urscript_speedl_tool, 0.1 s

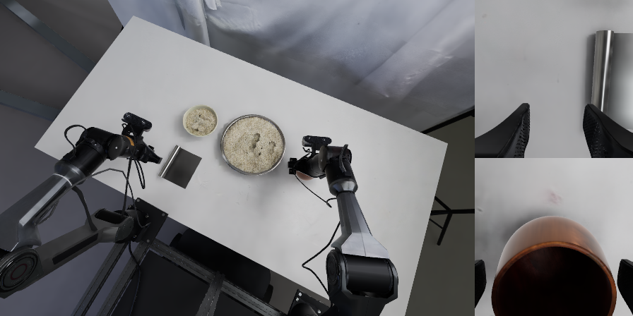R 240 737 158, 1 100 8, 99 -1 -10, 98. L -294 673 210, 2 97 24, 90 9 -43, 37. Camera 786, 0 96 26, 100 0 0

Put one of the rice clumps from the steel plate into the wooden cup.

speedl(in_tool([0.003, -0.003, -0.099, 0.00, 0.00, 0.00]), a=5) # right
rq_move(2) # right
speedl(in_tool([0.000, 0.000, 0.000, 0.00, 0.00, 0.00]), a=5) # left
rq_move(159) # left
